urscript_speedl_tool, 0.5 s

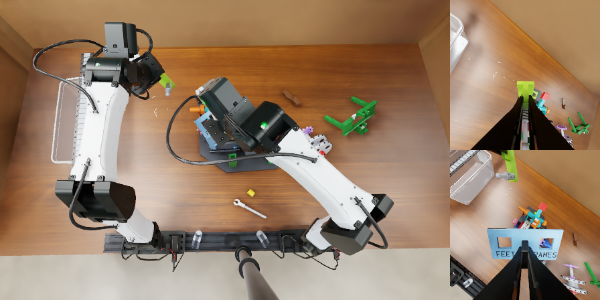R -17 598 274, -28 84 47, 80 -7 60, 10. L -205 628 428, 10 83 55, 80 -40 46, 10. Camera 894, -1 95 30, 100 1 0

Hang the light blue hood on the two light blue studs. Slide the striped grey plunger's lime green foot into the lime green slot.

speedl(in_tool([-0.069, 0.016, 0.104, -0.32, -0.07, 0.59]), a=5) # right
rq_move(255) # right
speedl(in_tool([-0.028, 0.004, 0.090, 0.09, -0.26, -0.63]), a=5) # left
rq_move(255) # left
